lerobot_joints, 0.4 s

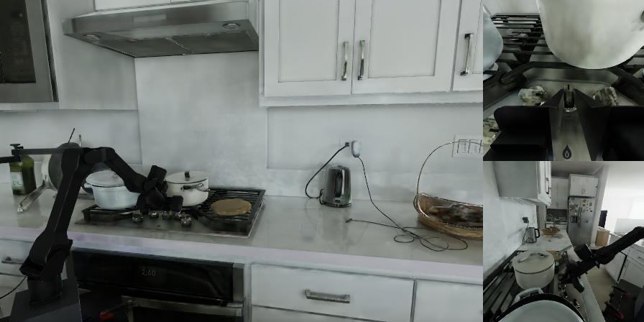R joints 34 116 71 6 -13 -10, 421 327 53, 50 60 -62, 76 -65 -1, 15. Camera 78 -829 456, 53 83 -17, 84 -54 -1
{"j1.pos": 33.8, "j2.pos": 116.4, "j3.pos": 70.5, "j4.pos": 6.1, "j5.pos": -12.7, "j6.pos": -9.6, "grip.pos": 17}

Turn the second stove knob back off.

{"j1.pos": 33.3, "j2.pos": 113.6, "j3.pos": 71.8, "j4.pos": 2.1, "j5.pos": -12.6, "j6.pos": -9.7, "grip.pos": 61}
